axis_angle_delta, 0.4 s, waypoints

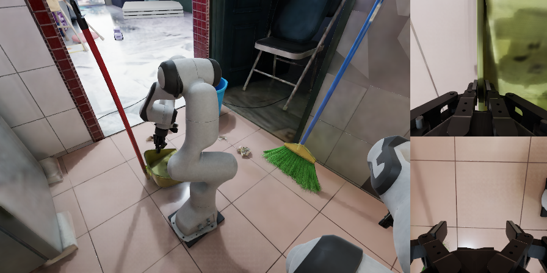R 337 -251 322, 3 -1 -100, -100 -2 -3, 85. L 17 705 69, -39 -7 -92, 0 -100 8, 10. Camera -304 -142 917, 48 59 -65, 78 -63 0

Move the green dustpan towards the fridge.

left position: -0.1 -0.4 0.2; rotation: 0.19 -0.92 0.35 1.1; gripper: 0.0
